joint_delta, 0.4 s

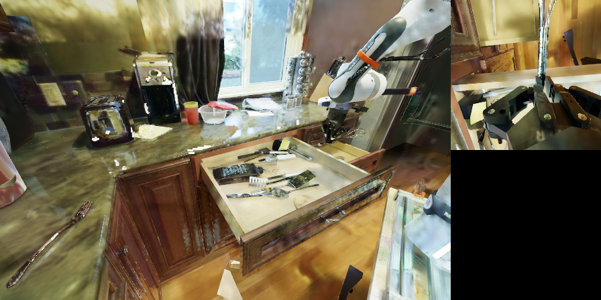R joints -4 3 -33 -146 0 154 -101, 372 -286 -33, 3 -7 -100, -90 44 -5, 14. Camera 205 602 336, 62 -62 -48, -72 -70 -3

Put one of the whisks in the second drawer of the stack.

R450588509600599483379486
